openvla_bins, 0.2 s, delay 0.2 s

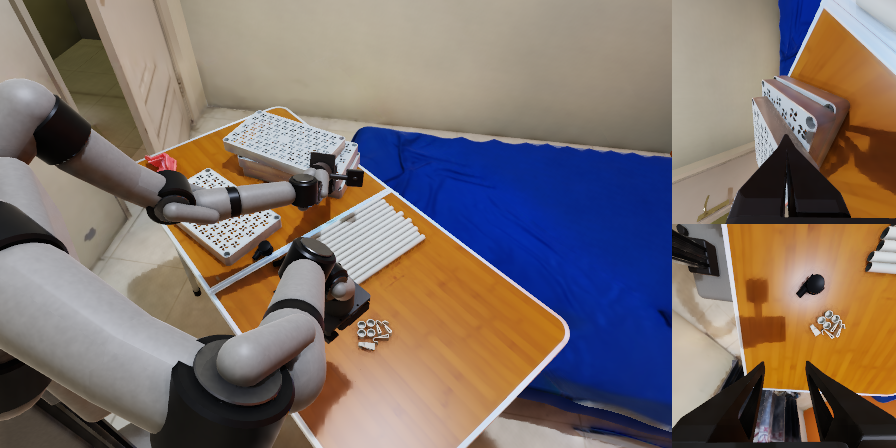R 2 192 782, 0 69 73, 72 -50 48, 50. L -18 -153 1181, 22 -26 94, -10 95 28, 0. Camera 860, 0 -69 -73

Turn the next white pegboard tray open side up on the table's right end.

128 128 128 128 128 128 143 119 130 128 127 129 128 0
